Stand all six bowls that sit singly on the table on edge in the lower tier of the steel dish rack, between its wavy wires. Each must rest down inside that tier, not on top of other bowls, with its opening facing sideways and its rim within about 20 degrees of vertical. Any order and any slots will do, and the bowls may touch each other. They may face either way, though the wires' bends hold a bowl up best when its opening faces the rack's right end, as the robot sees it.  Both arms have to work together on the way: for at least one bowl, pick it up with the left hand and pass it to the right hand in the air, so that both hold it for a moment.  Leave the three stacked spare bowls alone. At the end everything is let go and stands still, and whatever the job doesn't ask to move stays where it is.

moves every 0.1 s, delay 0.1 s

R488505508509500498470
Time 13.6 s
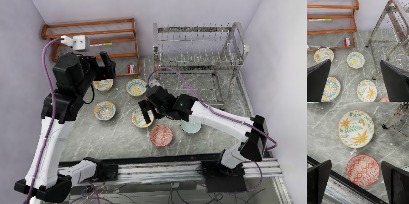C560 R499693347458575551584510553091 L453633370517520597598483486091

R476511516518500497470
R458528518527500493460
R445541516533499491475
R442547513535498490482
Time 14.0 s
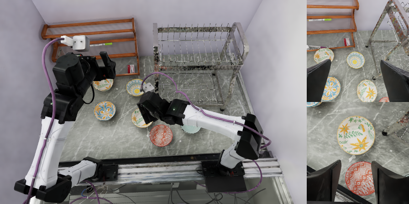C560 R493700348461571559583499556049 L453633370517520597598483486091

R444545512535499491500
R456532512530500494500
R465521511525501497500
R480508507515501500500
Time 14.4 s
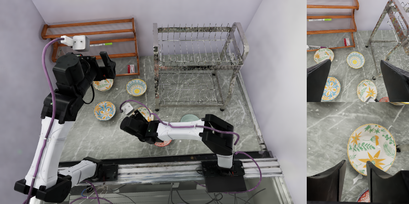C560 R477721346465560572576473559038 L453633370517520597598483486091

R490500504508501502500
R496493503504502502500
R498492503504502502500
R499493503504502502500
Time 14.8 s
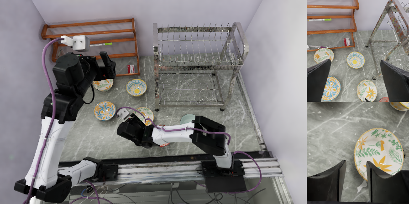C560 R474725347465556575575469558038 L453633370517520597598483486091

R499493503504502501500
R499493503504502501500
R499493503504502501500
R498494502503502502500
R498495501
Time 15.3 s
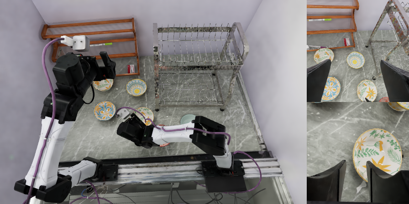C560 R475724347466555576576468557038 L453633370517520597598483486091

R498496500
R498497500
R499498500
hold
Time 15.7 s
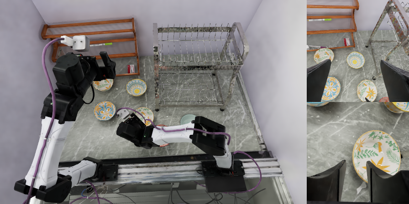C560 R474723347466553578577468555038 L453633370517520597598483486091

hold
R493505505500498501500
R486512511500496503500
R485520516500496503500
R487529519500496501500
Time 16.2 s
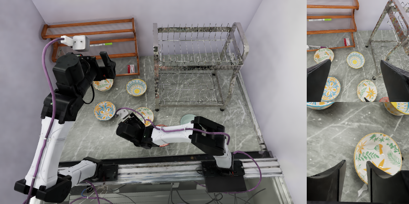C560 R472724348464552578577469556038 L453633370517520597598483486091

R493531520499497500500
R497528521
R502520515498500500495
R506516509497501499495
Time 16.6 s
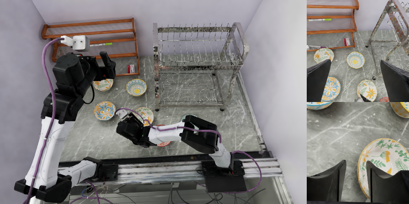C560 R470732353464551578576468556038 L453633370517520597598483486091

R507512504497501498492
R506512502497500498492
R506511502497500498492
R506511502497500498492
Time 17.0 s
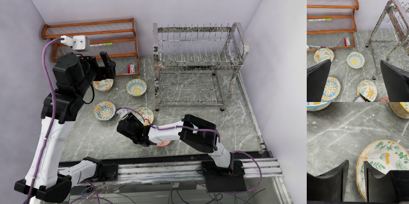C560 R470732354464551578577468556028 L453633370517520597598483486091

R506511502497500498492
R506511502497500498492
R506511502497500498492
R505511501498500498492
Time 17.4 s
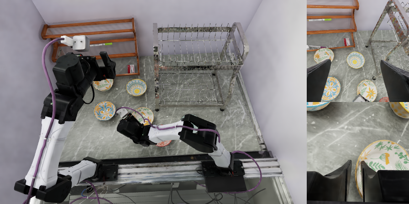C560 R471733355464551578577468556018 L453633370517520597598483486091

R503508499498500498493
R501506498498500499494
R500503497499499499495
R500503497499499500495
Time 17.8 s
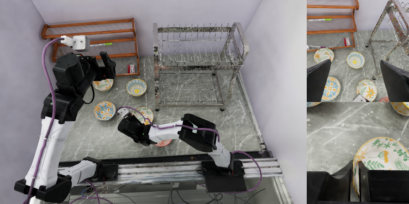C560 R472734355465552578577468555009 L453633370517520597598483486091

R500503497499499500495
R500503497499499500495
R500503497499499499506
R500503498
